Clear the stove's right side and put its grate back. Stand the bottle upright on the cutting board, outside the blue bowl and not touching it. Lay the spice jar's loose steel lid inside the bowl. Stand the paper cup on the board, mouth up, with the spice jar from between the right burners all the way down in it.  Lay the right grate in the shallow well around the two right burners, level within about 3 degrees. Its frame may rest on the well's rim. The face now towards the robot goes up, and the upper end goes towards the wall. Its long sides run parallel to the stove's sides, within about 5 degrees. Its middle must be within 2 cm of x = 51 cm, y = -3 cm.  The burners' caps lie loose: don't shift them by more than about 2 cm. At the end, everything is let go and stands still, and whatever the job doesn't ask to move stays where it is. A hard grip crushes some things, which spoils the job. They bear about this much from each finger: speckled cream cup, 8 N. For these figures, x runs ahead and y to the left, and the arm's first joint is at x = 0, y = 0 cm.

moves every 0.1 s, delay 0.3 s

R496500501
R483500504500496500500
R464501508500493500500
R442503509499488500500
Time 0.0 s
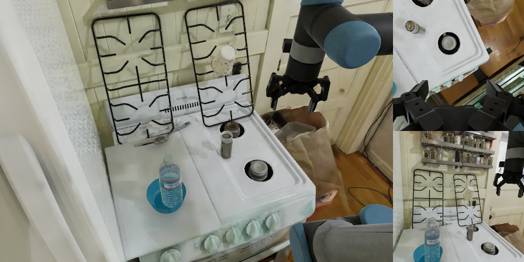C544 R563625398502600502599499486085

R424507505499487501500
R409511497499484501500
R398516486499483501500
R392520473499483500500
R393524461499483500500
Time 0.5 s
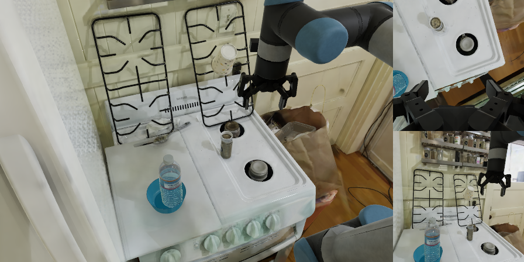C544 R536626401500600502600500503085

R402526452499485500500
R417525450499487500500
R436521455499490499500
R460515469499493499500
R483507485499497500500
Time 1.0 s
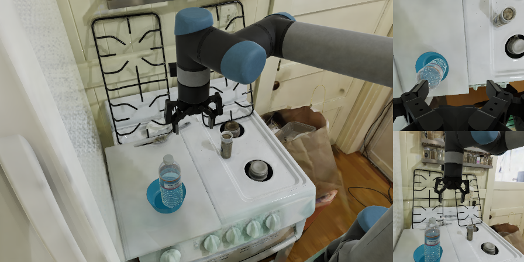C544 R491636385500600500596500528085

R496503495
hold
R500502499
hold
hold
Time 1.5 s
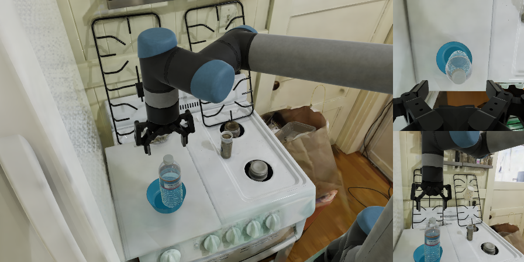C544 R480640377500600500594501533085

hold
hold
R501510500
R502527501
R502535501
R502523501
R501508501
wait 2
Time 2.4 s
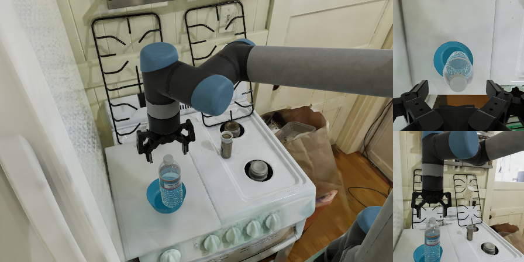C544 R481649377500600499594500533085

hold
R501500500500500499460
R501500500500500499460
R500499500500500500460
R499499500500500500460
R500499500501500500460
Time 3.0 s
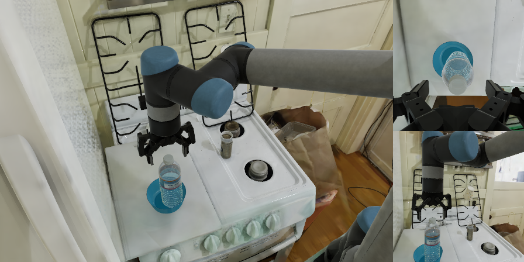C544 R481649377501600499594500533068

R500499500501500500460
R500499500500500500472
R500499500500500500475
R500494500500500500475
R500489500500500500475
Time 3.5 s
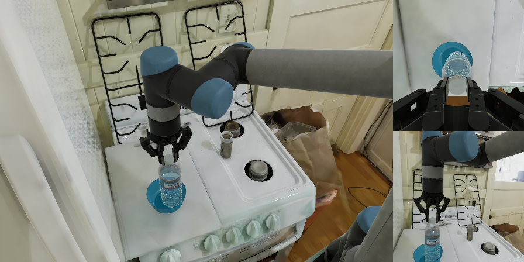C544 R481649377500600500594500533025

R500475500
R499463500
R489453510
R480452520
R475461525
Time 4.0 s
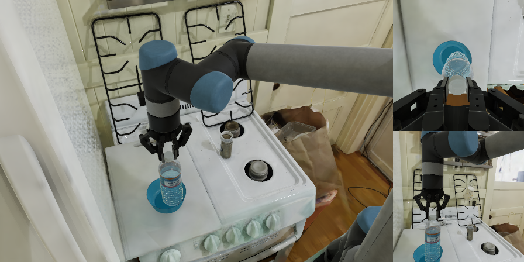C544 R481642377501600499594499533025

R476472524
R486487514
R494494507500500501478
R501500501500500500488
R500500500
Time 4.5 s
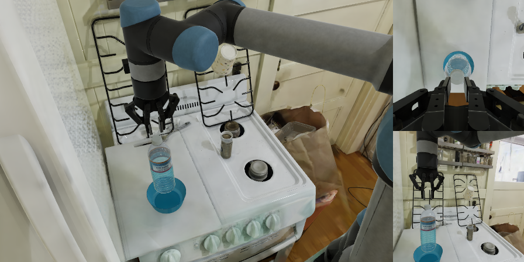C544 R472627386501600499594500533012

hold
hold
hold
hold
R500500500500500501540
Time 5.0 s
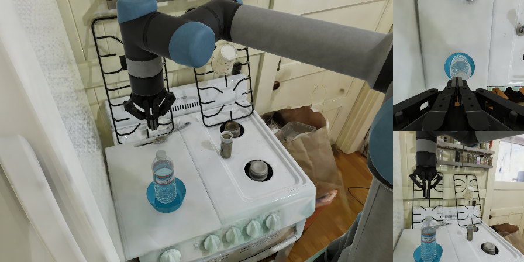C544 R472627386500600500594500533001

R500499500500500501540
R501505499500500500540
R503510497500500500540
R504514496500500500540
R503512496500500500528
R503511496500500500516
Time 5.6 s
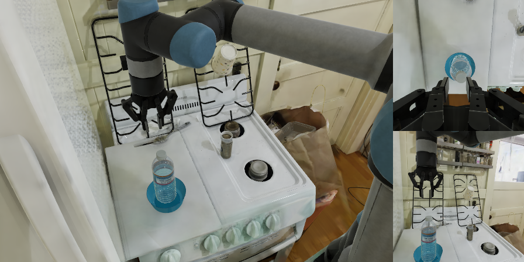C544 R472628385500600499594500533039

R502510496
R503510496
R501506498
R502506497
R501505498
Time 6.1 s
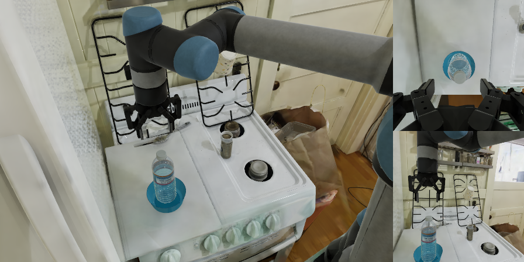C544 R474633384500600499594500533068

R502507497
R501506498
R501506497
R501504497
R501504497
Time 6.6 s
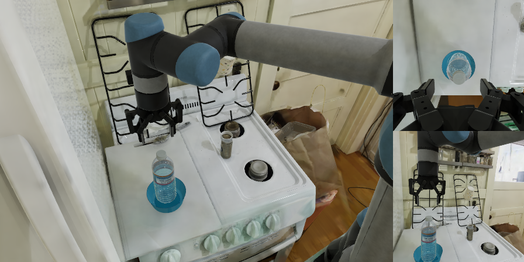C544 R475636383500600499594500533068

R501504498
R501504498
R501503498
R501503498
R500503498
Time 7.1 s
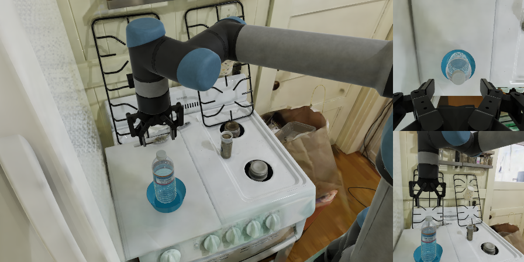C544 R475638383500600499594500533068

R501503498
R501502498
R501503498
R500503498
R500503498
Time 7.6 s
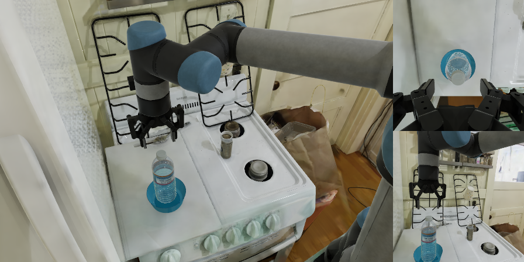C544 R475639382500600499594500533068

R501503498
R501503498
R501502498
hold
hold
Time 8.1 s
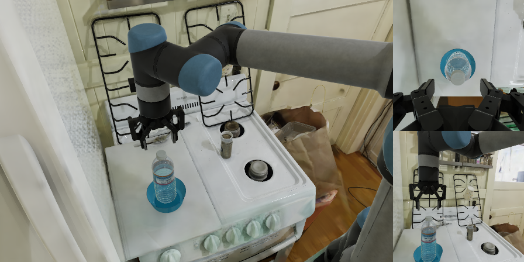C544 R476640382500600499594500533068

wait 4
R500510500
R500527500
R500534499
R500523499
R500508500
hold
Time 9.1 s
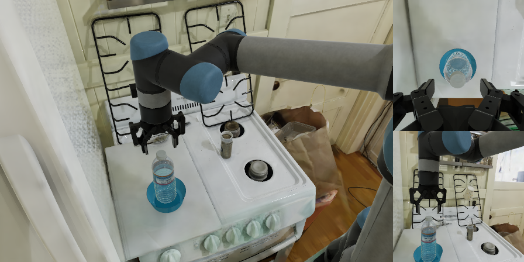C544 R476647381500600500594500533068

hold
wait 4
R500500500500500500460
R500499500500500500460
R500499500500500500460
R500499500500500500460
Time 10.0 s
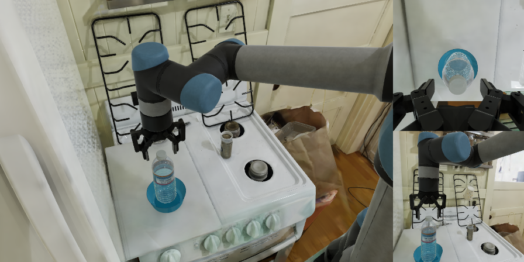C544 R476649381500600500594500533067

R500499501500500500464
R500499501500500500474
R500499500500500500475
R500499500501500500475
R500494500
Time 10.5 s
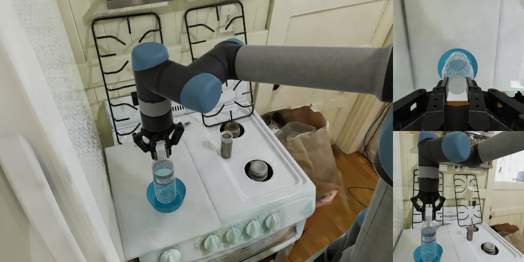C544 R476649381500600499594500533025

R500490500
R499476500
R499465500
R491454508
R484453516
R478461522
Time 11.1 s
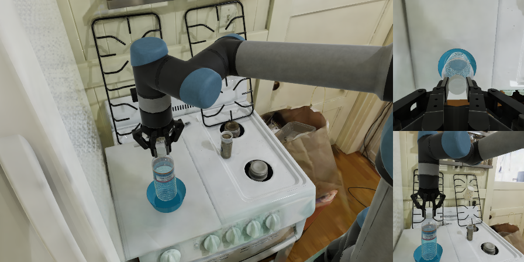C544 R476643382501600500594500533025

R479472522
R487487514
R494494506
hold
hold
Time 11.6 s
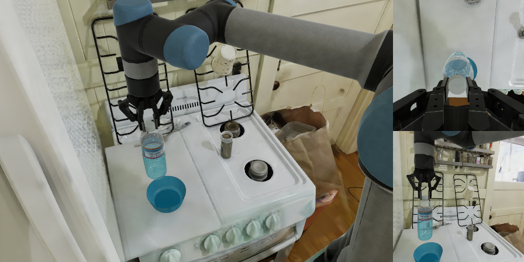C544 R468627389500600500594500533025

R488512512
R461541538
R440570560
R446569556
R472539530
R493511509
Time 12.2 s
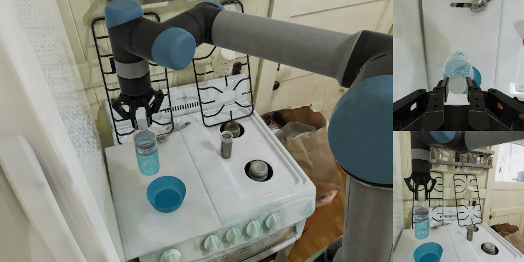C544 R457640400500600500594500533025

hold
hold
hold
R500499501499500501540
R500499501499500501540
R500498500500500500540
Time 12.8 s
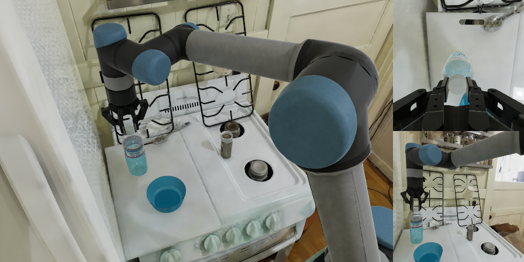C544 R450650408500600500594500533025

R500498500500500500530
R503484500500500500518
R505470501500500500506
R514463504
R520468508
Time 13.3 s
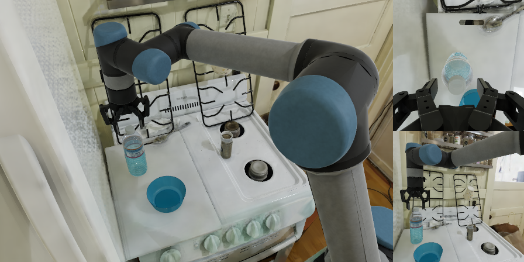C544 R450649408500600499594501533064

R516482506
R507493503
hold
hold
R504503504
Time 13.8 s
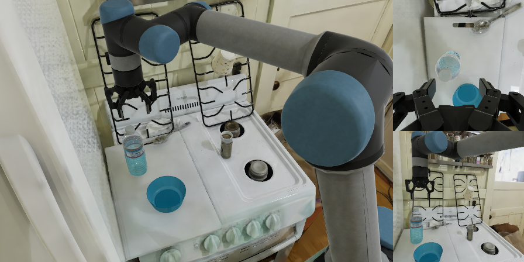C544 R456637410500600500594500533064

R516509515500500501500
R533519529501499502500
R551529541503499503500
R566538546504499503500
R580543546505499503500
R589546540506498503500
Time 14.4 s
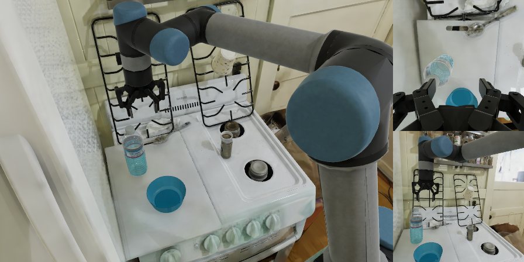C544 R465643419498600501594502534064

R594547531506498502500
R592545520506498501500
R585541509506499500500
R573535501505499500500
R556527497504500500500
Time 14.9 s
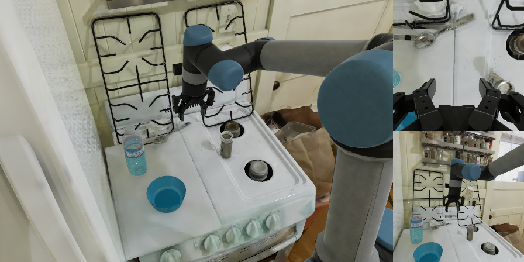C544 R505663435494599510593502537064

R535517496
R516508497
R504503499
hold
hold
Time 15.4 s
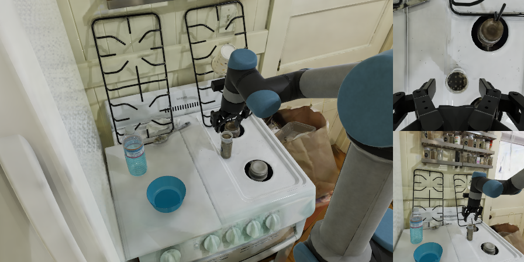C544 R527674435494599516593500537064

hold
R499510499
R497525499
R496532498
R497522498
R499508498
hold
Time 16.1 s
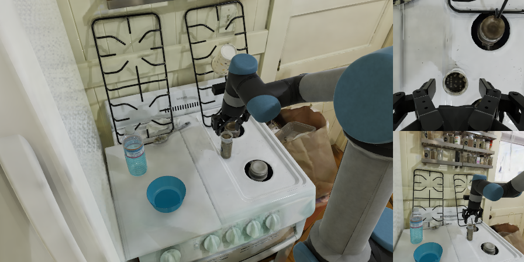C544 R527680435494599516593500537064

hold
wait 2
R500501499500499500460
R500501499500499500460
R500500500500500500460
R500500500500500500460
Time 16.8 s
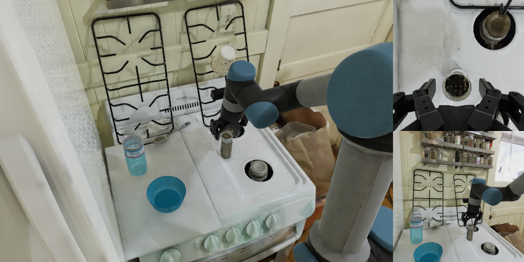C544 R527682435494599516593500537063

R499493500500500500460
R499485499500500500460
R495478495500500500460
R491476491
R488476489
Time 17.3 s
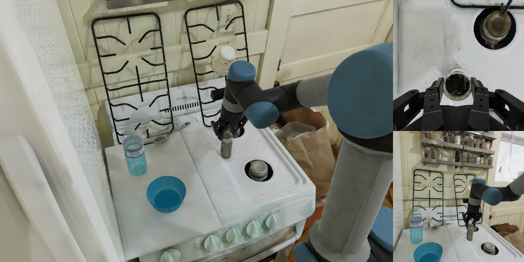C544 R527681434494599515593500538039

R489477489
R493485494
R496492499
R499497502
R499497502
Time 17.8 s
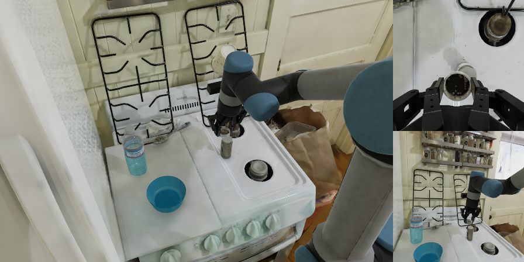C544 R523672429494599515593500538039

R499498501
R499498501
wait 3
R492500495501498500490
R472503481501492500490
R445508458500483500490
R425513435499476500490
R416515416500471500490
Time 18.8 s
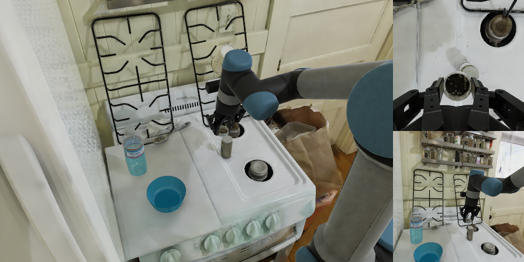C544 R519671428493598516591500540039

R419516406500470500490
R430515405500472500490
R448513418499477500490
R468509444500485500490
R486505474500493500490
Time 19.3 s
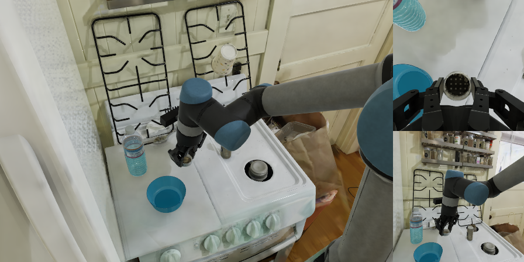C544 R485677392487599512567500574039

R496502493
hold
hold
hold
R499514501
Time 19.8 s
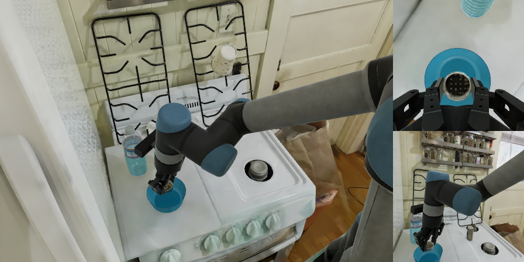C544 R477679378486599510556500583039

R499539501
R500550500
R502534499
R502511499
R502501499
R502501499
hold
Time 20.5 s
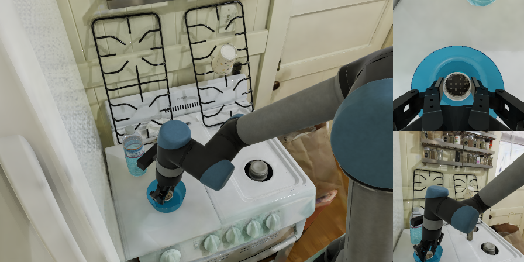C544 R476692378486598510556500583039

hold
hold
R500500501500500500514
R500500501500500500508
R500500500500500500508
hold
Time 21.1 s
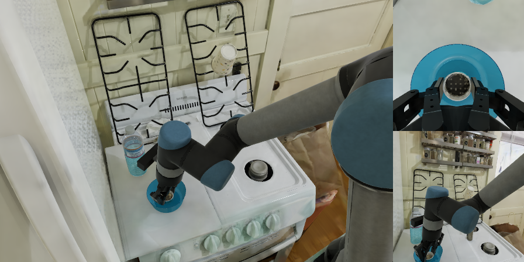C544 R477692378486599510556500583039

R500487500
R500475500
R499458500500500500511
R499452501500500500511
R498446501500500501527
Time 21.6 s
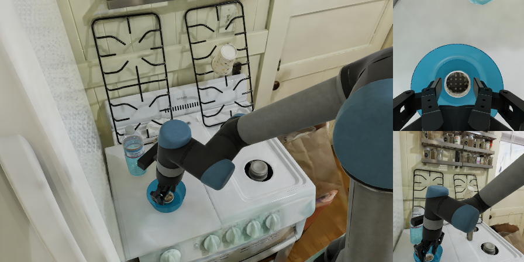C544 R477689378486599510556500583048

R499447501500500501517
R498455501500500501525
R499464501501500500513
R498480501501500500509
R499490501
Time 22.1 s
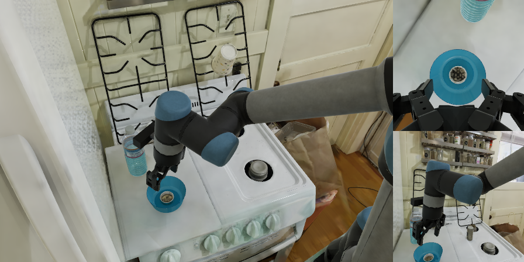C544 R477667377486599509556500583075

R498498501
R498498500
R498499500
R499499500
hold
R500502499497500501500
R500506497495501501500
R501510495491502502500
R502514492489503502500
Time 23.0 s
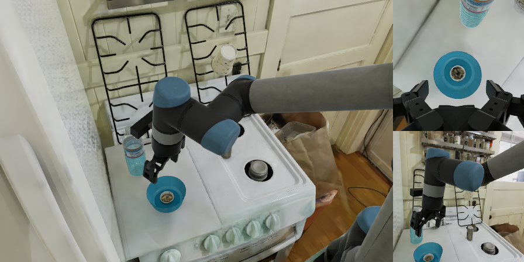C544 R477662378486599509556500583085

R503516491486504502500
R503517489483505503500
R502516489481506503500
R502515487478507505500
R501512487477508506500
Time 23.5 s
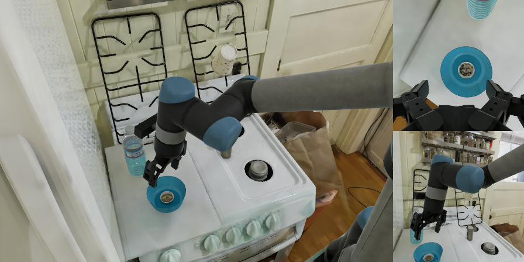C544 R477667374482598492560517578085

R500509488475510507500
R497505490474511508500
R496501493473513509500
R494495497472514511500
R493489503471516512500
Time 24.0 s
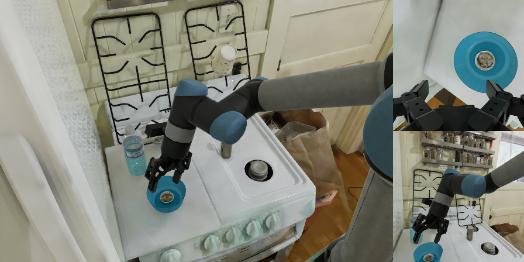C544 R476671369469587462565549558085

R492484509471517513500
R492480517471519514500
R493476525471521515500
R495473535471522516500
R498471544472523516500
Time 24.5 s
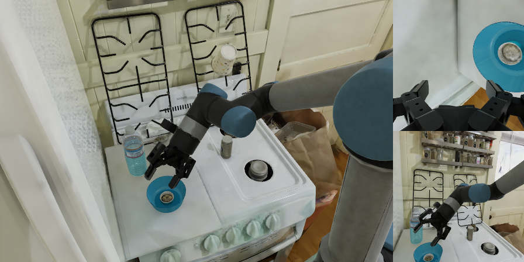C544 R472665371442555441561578513085

R502471554473525517500
R508471561474526517500
R514473568475527518500
R521475574477527518500
R529479577478528518500
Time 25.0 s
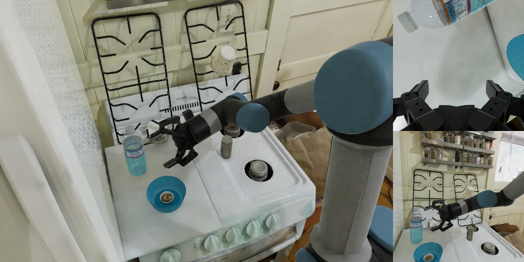C544 R471651392412511454532585458085

R537483579479529517500
R544487578480529517500
R550492577482528516500
R555497572483527516500
R559501568485526514500
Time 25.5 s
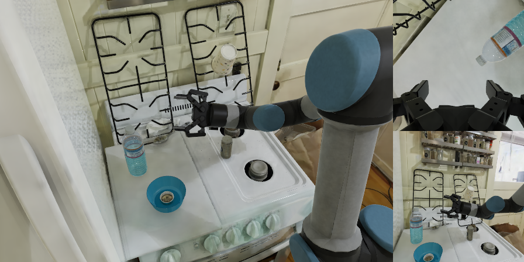C544 R485641427403475499484568428085

R561504561486525513500
R561507554487524512500
R559509546488522511500
R556511539490520510500
R551511533492518508500
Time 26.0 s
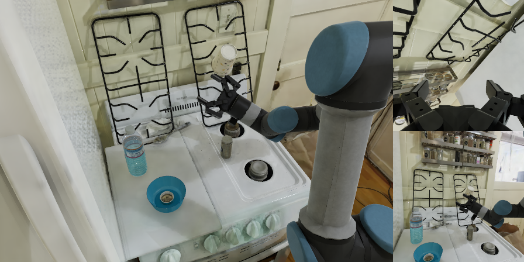C544 R511640457419459543442543431085

R545511526493515507500
R537510519494512505500
R528509513496509504500
R517507507497506502500
R508505503498503501500
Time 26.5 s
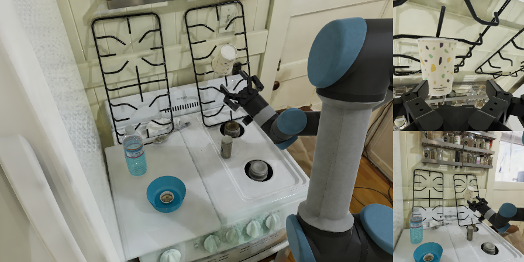C544 R533643471440457567420526445085

R503503500
R501502500
hold
hold
hold
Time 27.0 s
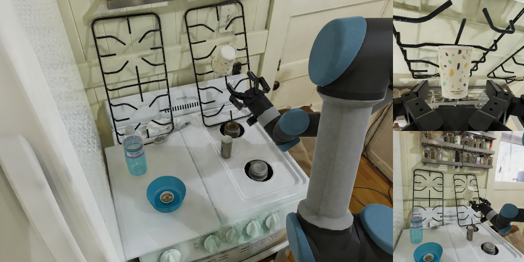C544 R537645473444457571417523449085

R495493506505498504500
R490484514509497507500
R484475522514496511500
R481472525515496512500
R480474523512496509500
R481476520508497506500
R483479518503499502500
R484480517
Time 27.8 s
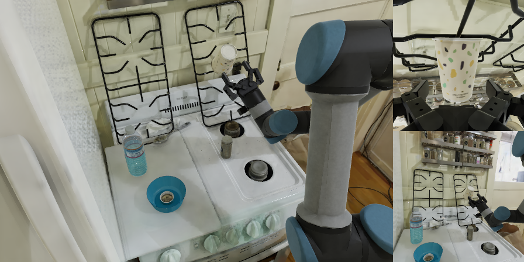C544 R530635482448437558417521449085

R490488511
R495493504
R498498500500500500484
R498498500500500500484
R499498500500500500485
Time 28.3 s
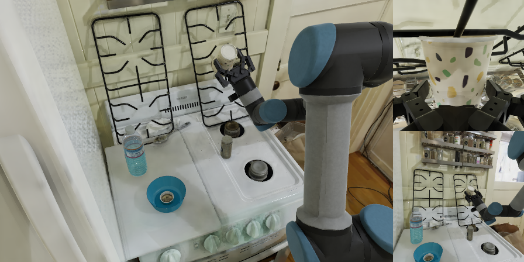C544 R525628488449435557417521449085

R499497499
R499498499
hold
hold
hold
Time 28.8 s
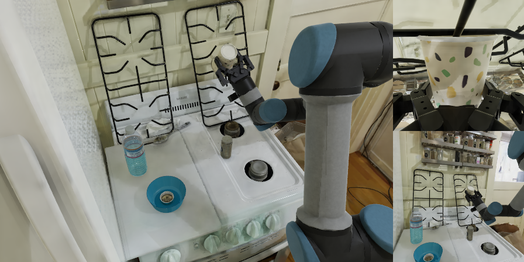C544 R525628488449435557417520449069

R500500501
R500501501
R500501501
R500503501
R500503502
R499503502
R499502502
R500502501
R500503501
R500503501
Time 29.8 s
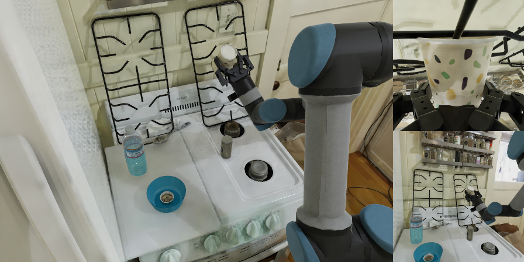C544 R525628488449435557417521449069

R500503502
R500502502
R500502502
R500503501
R500503501
R500503502
R500502502
R500502501
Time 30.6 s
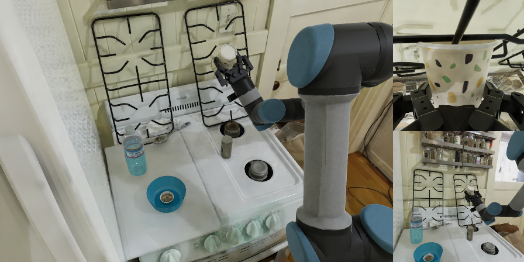C544 R525629489449435557417521449069

R500502501
R500502501
R500503501
R500503501
R500500500
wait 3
